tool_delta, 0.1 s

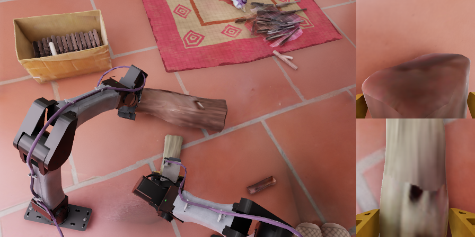R 57 838 184, 9 77 63, 99 -1 -14, 61. L -89 799 466, 6 90 44, 18 -44 88, 90. Camera 865, 10 89 44, 99 -11 0

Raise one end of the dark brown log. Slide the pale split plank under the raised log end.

R503504499499500500478 L501500500517494496461
